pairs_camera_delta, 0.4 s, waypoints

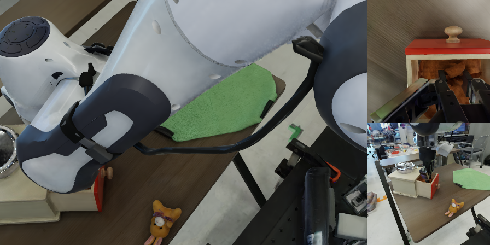R -193 80 825, -1 53 85, 4 85 -53, 25. Camera 816, 0 -53 -85

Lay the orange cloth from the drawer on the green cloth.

position x=+8 y=-13 z=-25 rotation rx=-0.3 ry=+0.5 rz=-0.4 grip=-25
